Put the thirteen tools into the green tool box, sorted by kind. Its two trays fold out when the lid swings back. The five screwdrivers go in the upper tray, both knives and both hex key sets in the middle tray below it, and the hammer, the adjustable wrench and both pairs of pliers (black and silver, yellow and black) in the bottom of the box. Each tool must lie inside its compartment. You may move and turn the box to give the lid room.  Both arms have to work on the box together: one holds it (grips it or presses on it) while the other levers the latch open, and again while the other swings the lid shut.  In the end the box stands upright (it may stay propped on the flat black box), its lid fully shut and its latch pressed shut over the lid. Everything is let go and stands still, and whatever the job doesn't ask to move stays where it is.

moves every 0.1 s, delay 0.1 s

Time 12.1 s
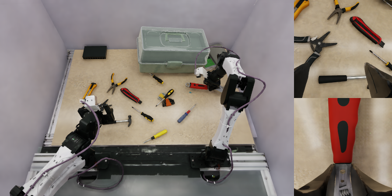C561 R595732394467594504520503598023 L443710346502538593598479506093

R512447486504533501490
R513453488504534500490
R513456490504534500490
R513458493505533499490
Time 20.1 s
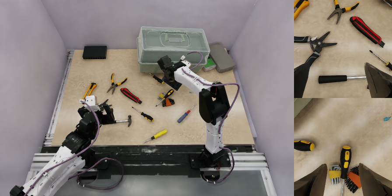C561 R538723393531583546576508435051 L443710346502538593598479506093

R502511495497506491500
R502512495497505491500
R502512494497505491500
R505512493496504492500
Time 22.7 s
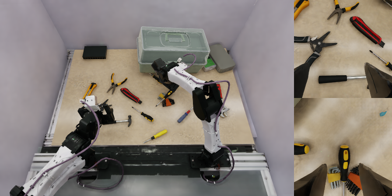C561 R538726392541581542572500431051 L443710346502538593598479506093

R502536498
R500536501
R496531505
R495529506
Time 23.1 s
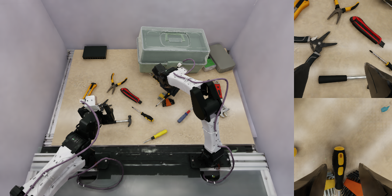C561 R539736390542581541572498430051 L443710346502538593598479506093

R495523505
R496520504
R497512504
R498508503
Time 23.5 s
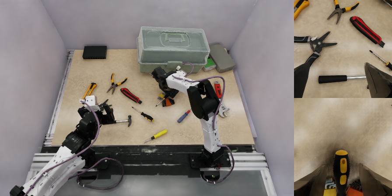C561 R538742391541581542572500430051 L443710346502538593598479506093

R498505501
R498505500
R499505499499501500460
R500505499499501500460
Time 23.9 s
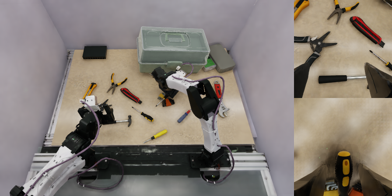C561 R538742391541581543572501430042 L443710346502538593598479506093

R500504500499501500460
R499504500499501500474
R499504499499501500474
R499504499499501500474
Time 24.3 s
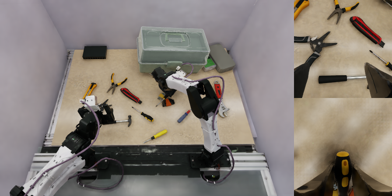C561 R538742391541581543571501430026 L443710346502538593598479506093

R501485499
R502466498
R515449492500499501490
R526435488502498502490
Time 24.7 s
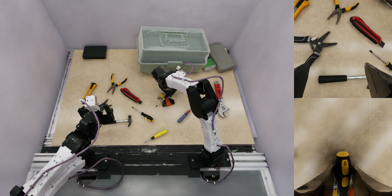C561 R538740390542581540571498429026 L443710346502538593598479506093

R539427481503496503490
R535436486504497503490
R540440484504496502490
R537455483502494501490
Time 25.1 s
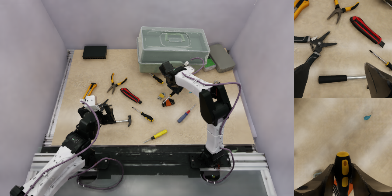C561 R548724388540581543571503429026 L443710346502538593598479506093

R541464477500493500490
R542462479502494501490
R542463481503493502490
R541467481504493502490
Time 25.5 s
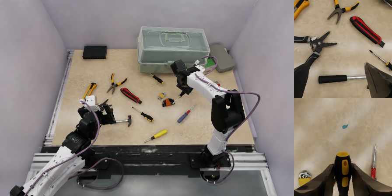C561 R561718381539582542572500431026 L443710346502538593598479506093

R541472482505492502490
R541479482505491502490
R540483483505491502490
R539486484506491502490
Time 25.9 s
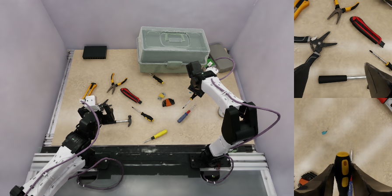C561 R575715373537583542574500433026 L443710346502538593598479506093

R538491486506490501490
R537495487507489501490
R537496488507489500490
R536498490507489500490
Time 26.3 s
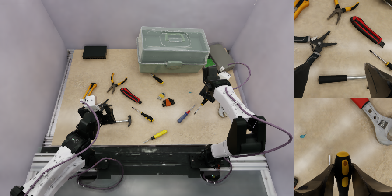C561 R588717366535584542576501435026 L443710346502538593598479506093

R536499491508489499490
R535501492508488499490
R536502492508488498490
R536501494509488497490
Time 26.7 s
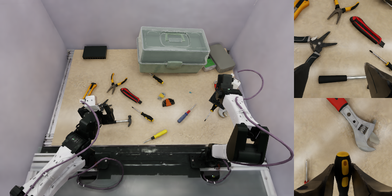C561 R600722359533585541578501437026 L443710346502538593598479506093

R537500495509487497490
R538499495509487496490
R539497495509487495490
R537496496509487494490
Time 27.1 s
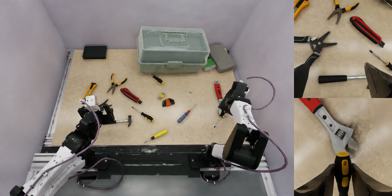C561 R612727353530586542580501440026 L443710346502538593598479506093

R527493501509488494490
R523491503508488494490
R521491504508488495490
R521492502507490495490
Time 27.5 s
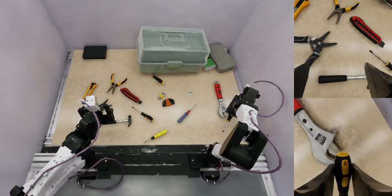C561 R620728350530584545583501444026 L443710346502538593598479506093

R520493502506492495490
R516493504506492495490
R513492505506492496490
R513492505506493496490
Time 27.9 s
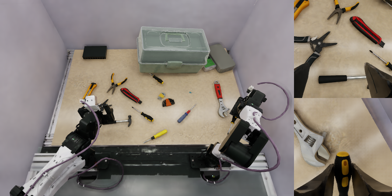C561 R625729348529584545585500447026 L443710346502538593598479506093

R513491505506494496490
R513490505506494495490
R514489506507494495490
R512488508507494495490
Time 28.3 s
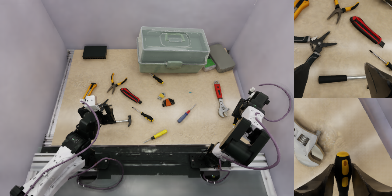C561 R627730346527585545585500448026 L443710346502538593598479506093

R510488509507495495490
R507487510507495495490
R507486511507496495490
R507486511507496495490
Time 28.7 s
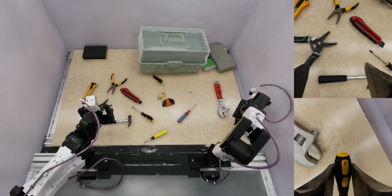C561 R627731346527585545586500449026 L443710346502538593598479506093

R507486511507496495490
R507487509507497495490
R506488507506498496490
R504490505504499497490
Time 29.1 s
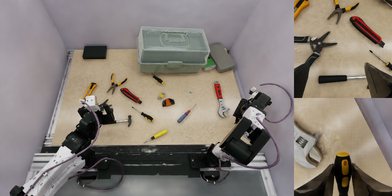C561 R629729348528582549587500451026 L443710346502538593598479506093

R502493503503499498490
R500497501
hold
hold
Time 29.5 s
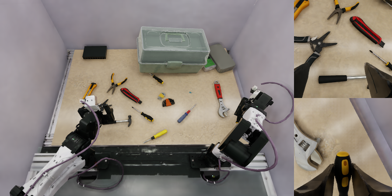C561 R629727349529580552588500452026 L443710346502538593598479506093

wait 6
R500516499
R500531499
R500541499
R499544499
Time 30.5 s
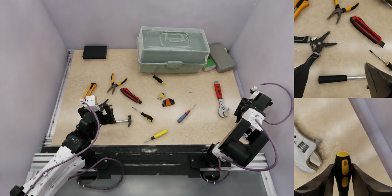C561 R629732348529580552588500452026 L443710346502538593598479506093

R501536502
R504520504501500499515
R504510504501500498515
R502505502500500499514 L508504512496494500492
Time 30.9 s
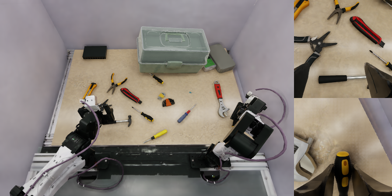C561 R629739349529580552588500452038 L443710346502538593598479506093

R499505500 L516508523493488500492
R497507498 L516506523493487499493
R497492497 L519496529497484496491
R497477497 L518485534502480493491
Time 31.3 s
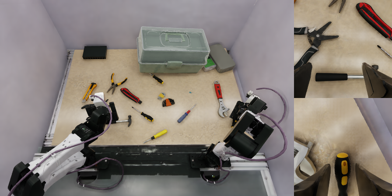C561 R630739349530580553588499452040 L447720349492553584598489516083

R497472497 L518480534504481492494
R496462499498497500500 L520489534501481494491
R490463496496494502500 L517497531498480496492
R487474492493494503500 L515492527500481496494
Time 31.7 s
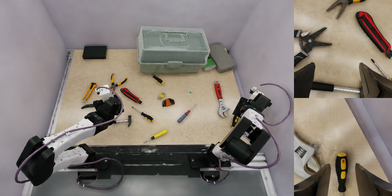C561 R631727351531577555588498453040 L453719359481556581594486531069

R480472493492488503505 L517496528497480497493
R475472493490484503505 L515501525495479498493
R474478494490484504500 L511501521495482500495
R471475494491482503500 L511503521494482501500
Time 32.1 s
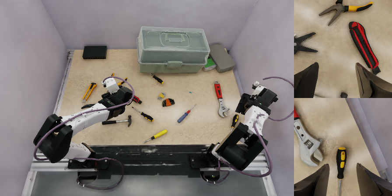C561 R629716350527579555592495461044 L461720370470561574587485547062

R466476493490480504500 L509505518492481502500
R467480493490482504500 L508502517493483502500
R465476494491482504505 L508504517492482502500
R463478493491482505505 L503505512491482503500
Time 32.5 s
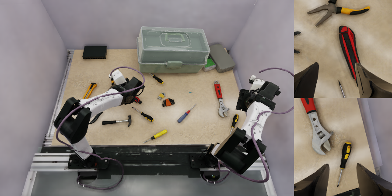C561 R622707350519581555597493476045 L467722378462566564579488560062

R462479493490483505500 L504504514491483504500
R470486493492487505500 L500503506493487504500
R473489493492490505500 L495503500493489504500
R476492493493492505500 L493501498493490504500
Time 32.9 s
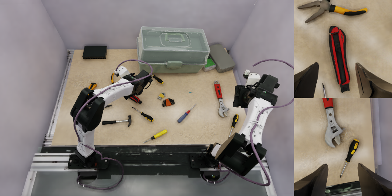C561 R615700350511584553599494490048 L471725383454570555571492570062

R477490495493492505500 L497498503495490503500
R479490497494492505500 L498500504495491503500
R482494496494493505500 L496502500494492503500
R484497496494494505500 L495501498494494503500
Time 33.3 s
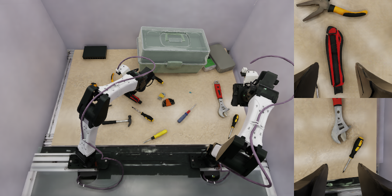C561 R611695350507585552600495495048 L473725387450571550566493575062

R485500497494495505500 L494500498494494503500
R485500498494495505500 L494499498495495503500
R486499499494495505500 L495499498495495503500
R487500499494495505500 L495499497495495503500
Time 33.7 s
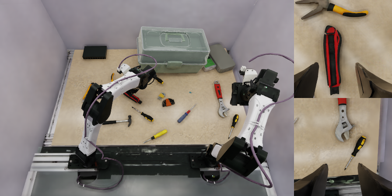C561 R609693350505586551600496498048 L474726388449572547563495577062

R489502499495496504500 L494499496496496503500
R491505498495497504500 L493498495496497503500
R492506498495497503500 L492498493497498503500
R493506498496498503500 L492497494497498502500
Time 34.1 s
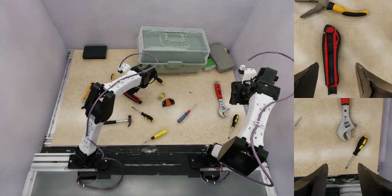C561 R608692350503586550600497499048 L474726388448572545562497578062

R493506499496498503500 L493497495497498502500
R494505499496498503500 L493497495498498502500
R496504499497499502500 L493497496498498502500
R498501500 L496498497
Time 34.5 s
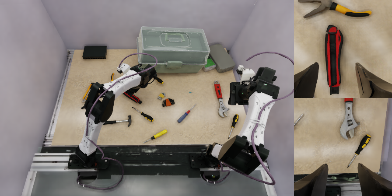C561 R606693349500588547600499501048 L473726387446573543561498579062

L498498499
hold
hold
hold
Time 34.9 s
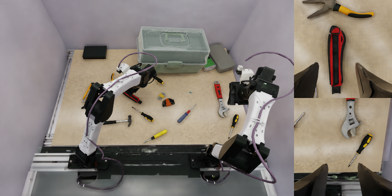C561 R606693349500588547600499501048 L473725387446573542560499580062

hold
hold
hold
hold
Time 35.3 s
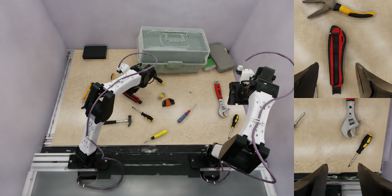C561 R606693349500588547600499501048 L472725387445573542560500580062

hold
L498514498
L497529496501499500500
L496529495
L497531496
L500528500
L500531500
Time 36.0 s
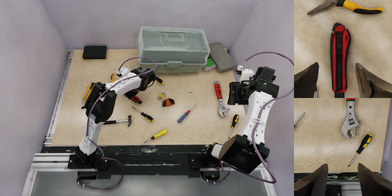C561 R606693349500588547600499501048 L472733386445573541560500580062

L499534499
L498529499
L499523499
L499515499
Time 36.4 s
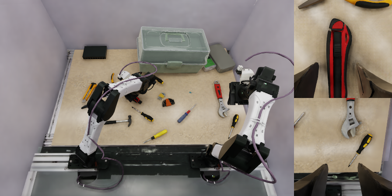C561 R606693349500588547600499501048 L472741386445573541560500580062

L498509499
L497507497
L496507496
L495507496499500502460
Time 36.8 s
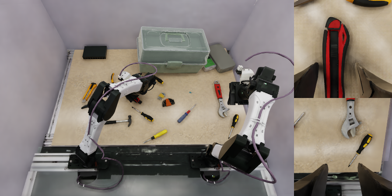C561 R606693349500588547600499501048 L473741387446573542560498580062

L495507495499500502460
L496506496499500502460
L496505496499500502464
L497505496499500501464
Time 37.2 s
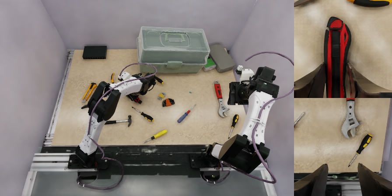C561 R606693349500588547600499501048 L472742386445572542560498580036

L498505496498500501465
L498486495
L497468494
L487450488498502499490
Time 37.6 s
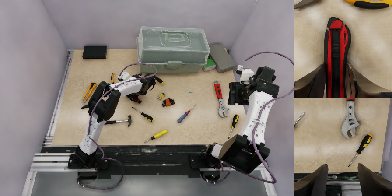C561 R606693349500588547600499501048 L471742386444571542560499580036

L478433483500505498490
L469421481503508495490
L476434486503507495490
L474441486502509496490
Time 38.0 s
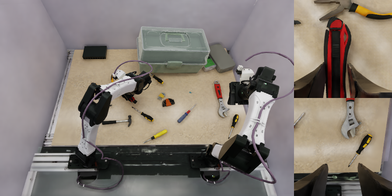C561 R606693349500588547600499501048 L462726380445571544561499579036

L475459486501510497490
L469468480499512499490
L468464482501512497490
L469463488504512496490
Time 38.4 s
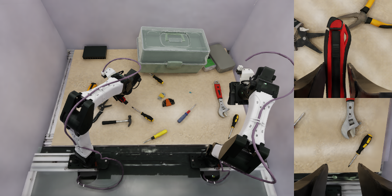C561 R606693349500588547600499501048 L451718373448572545566501575036

L469470489504512495490
L469477488503513496490
L468485489503513497490
L469489491504514497490
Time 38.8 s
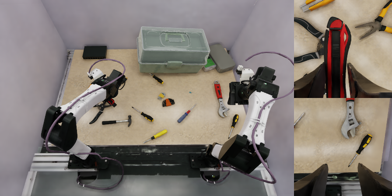C561 R606693349500588547600499501048 L438714367452573548570499571036

L470492493505514497490
L471496495505514497490
L472498498506515497490
L474500499506515498490
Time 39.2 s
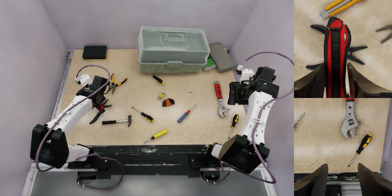C561 R606693349500588547600499501048 L425717360455574550574500567036

L474501501506515498490
L475501503507515499490
L474501504508515499490
L473501503508515500490
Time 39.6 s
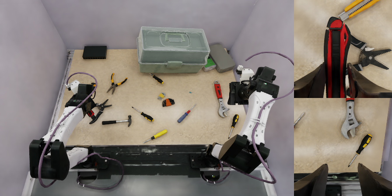C561 R606693349500588547600499501048 L413723353458576549577501564036

L473500504508515501490
L475497506509515501490
L484492512510515502490
L487489513510514502490
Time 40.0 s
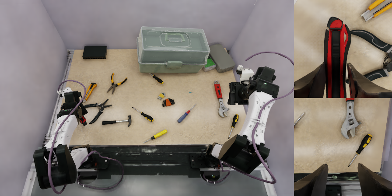C561 R606693349500588547600499501048 L402729347460578549579501562036

L489485515510513503490
L488485514510512503490
L487485512509510503490
L490485513509510503490
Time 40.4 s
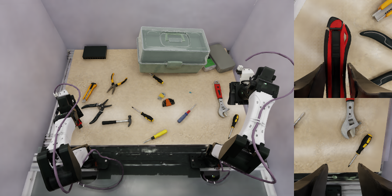C561 R606693349500588547600499501048 L398731345462577550581502558036

L493484514510510503490
L494484515510510503490
L494484515510509503490
L493483516510508503490
